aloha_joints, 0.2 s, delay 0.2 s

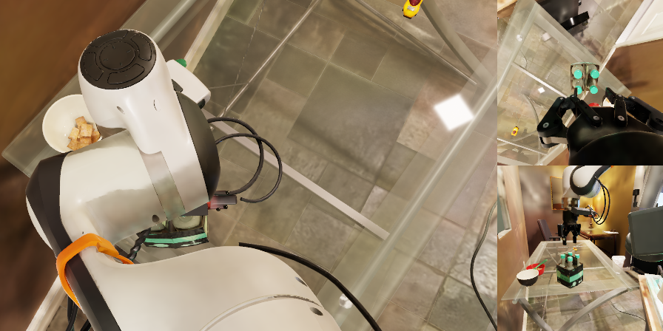R joints 9 -7 -9 -132 0 129 23, 504 -2 238, 2 2 -100, 38 92 3, 68. Camera 187 4 1072, 31 -15 -94, -43 -90 0
[0.151, -0.116, -0.165, -2.312, -0.001, 2.243, 0.395, 0.78]

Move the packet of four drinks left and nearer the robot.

[0.150, -0.112, -0.162, -2.293, -0.032, 2.209, 0.414, 0.99]
